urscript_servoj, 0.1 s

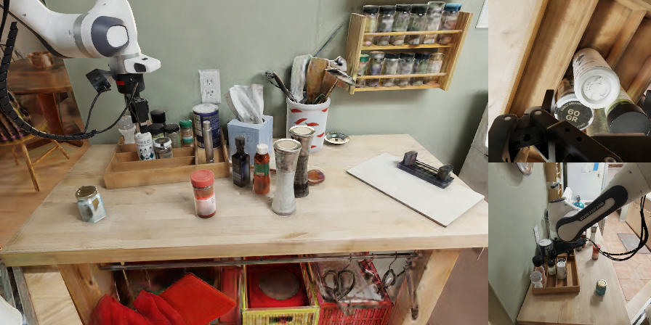R joints 13 5 18 -125 -2 131 41, 472 277 144, 0 -1 -100, 17 99 -1, 88. Camera 165 -562 510, 56 66 -51, 75 -66 -3
servoj([0.2213, 0.0790, 0.3137, -2.1799, -0.0422, 2.2884, 0.7123])
rq_move(1)

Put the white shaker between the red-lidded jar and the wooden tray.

servoj([0.2228, 0.1165, 0.3129, -2.2076, -0.0583, 2.3567, 0.7258])
rq_move(2)
